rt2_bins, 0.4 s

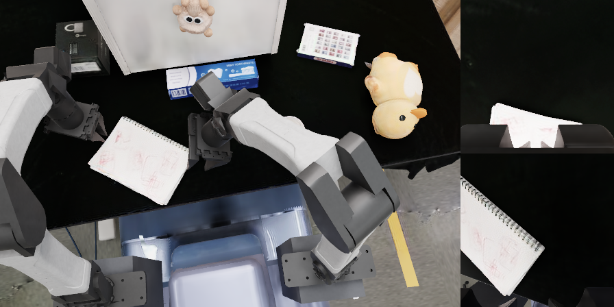R 244 11 57, 4 46 -89, -5 -89 -46, 40. L 341 226 63, 5 8 -100, 94 -33 2, 12. Camera 3 -48 830, 32 -2 -95, -11 -99 -2

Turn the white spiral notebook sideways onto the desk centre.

0 123 143 128 128 127 108 120 137 137 124 127 128 110 214
